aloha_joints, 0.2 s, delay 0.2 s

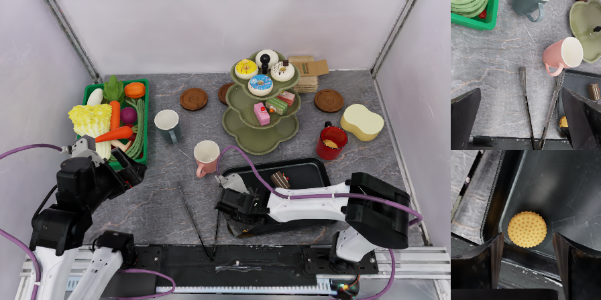R joints 71 90 46 -28 17 36, 114 -38 34, 36 21 -91, 54 -84 2, 57. L joints -9 26 47 -55 -3 -34, 176 267 230, 83 -8 -55, 22 -87 45, 92. Camera -167 -26 940, 50 5 -86, 2 -100 -5
[-0.149, 0.446, 0.812, -0.954, -0.048, -0.594, 0.99, 1.248, 1.566, 0.811, -0.492, 0.289, 0.629, 0.62]

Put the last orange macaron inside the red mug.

[-0.149, 0.446, 0.812, -0.954, -0.048, -0.594, 0.99, 1.249, 1.589, 0.779, -0.419, 0.286, 0.622, 0.62]
